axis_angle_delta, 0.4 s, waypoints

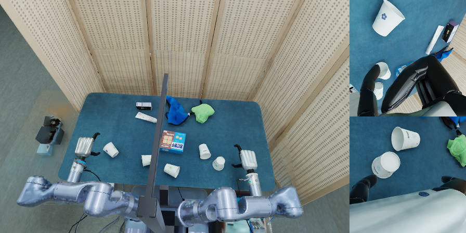R 332 -367 185, 42 51 -75, 89 -5 46, 97, tips 1 78 135, -4 158 143, -19 81 100, -37 87 95, -48 85 69. L 327 416 221, 51 -40 -76, 85 7 52, 95, tips 3 75 136, 11 156 145, 23 81 93, 34 84 74, 48 88 61. Camera -136 -42 1262, 55 3 -83, 7 -100 1

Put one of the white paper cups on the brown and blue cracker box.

right position: -0.3 0.5 -9.1; rotation: 0.66 0.74 -0.13 25.5
